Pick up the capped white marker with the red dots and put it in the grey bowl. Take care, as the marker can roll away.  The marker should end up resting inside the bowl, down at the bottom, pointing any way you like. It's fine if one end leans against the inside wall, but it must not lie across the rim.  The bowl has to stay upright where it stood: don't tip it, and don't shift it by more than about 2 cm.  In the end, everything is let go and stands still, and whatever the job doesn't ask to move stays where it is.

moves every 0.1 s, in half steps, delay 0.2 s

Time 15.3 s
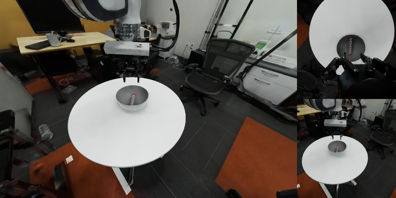C542 R485569353501600499400501501060e405451280

hold
hold
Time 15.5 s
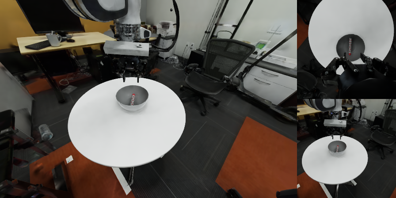C542 R484569354500600499400500501060e405451280

hold
hold
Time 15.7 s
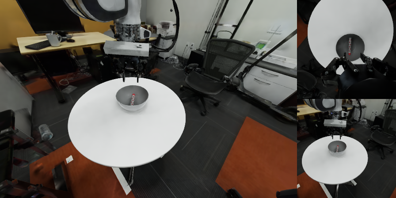C542 R484569354500600500400500501060e405451280

R504502502
R504502502
